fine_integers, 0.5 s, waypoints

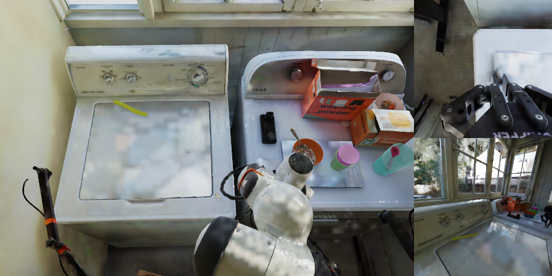R 447 -126 19, 0 0 -100, 97 23 0, 9. Camera 95 59 1090, 44 10 -89, 24 -97 1
44680,-12644,1907,19459,24652,32,872

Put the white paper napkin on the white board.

44607,-12563,2156,19447,24631,87,348
